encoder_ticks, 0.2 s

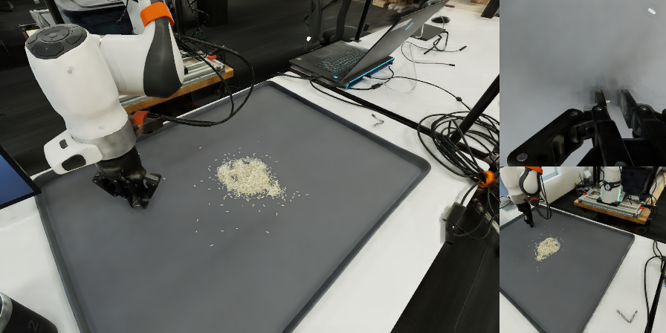R joints -23 38 -8 -111 10 150 7, 523 -320 1, 0 0 -100, 70 72 0, 21. Camera 924 -352 454, -52 47 -72, 65 76 3
1783,2482,1958,780,2164,3749,2127,21

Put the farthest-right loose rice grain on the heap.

1780,2489,1959,786,2164,3751,2126,0
